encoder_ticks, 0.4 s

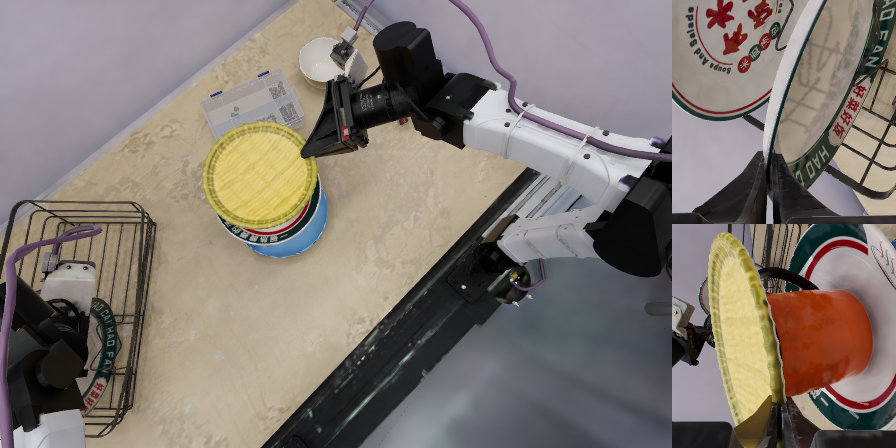R joints 4 80 57 -9 -43 59, 355 -143 235, 58 72 -38, -12 -39 -91, 5. L joints -9 94 85 -52 -30 43, 381 355 211, 48 43 -76, -51 -57 -64, 4. Camera 139 -1 767, 18 -16 -97, -69 -72 -1
2092,2953,2695,1950,1557,2716,5,1951,3118,3015,1453,1711,2533,4

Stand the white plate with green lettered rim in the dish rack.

2092,2954,2694,1951,1556,2718,0,1975,3144,3044,1452,1769,2548,0
